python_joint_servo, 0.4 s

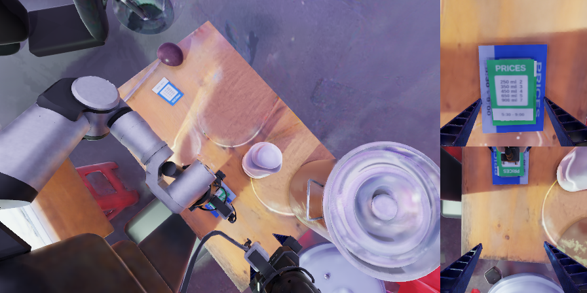R joints -65 -80 67 -133 -83 66 -116, 257 -175 181, -3 26 -96, 100 10 0, 96. L joints -52 42 -76 -115 -132 -69 -93, 234 36 37, 2 -26 -97, -100 -10 1, 95. Camera 306 74 761, 9 9 -99, 75 -66 1
right.servo_j([-1.131, -1.400, 1.169, -2.325, -1.454, 1.149, -2.026])
right.gripper.move(0.096)
left.servo_j([-0.913, 0.738, -1.330, -2.011, -2.301, -1.199, -1.621])
left.gripper.move(0.095)

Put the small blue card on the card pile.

left.servo_j([-0.946, 1.026, -1.233, -2.176, -2.110, -1.168, -1.500])
left.gripper.move(0.096)
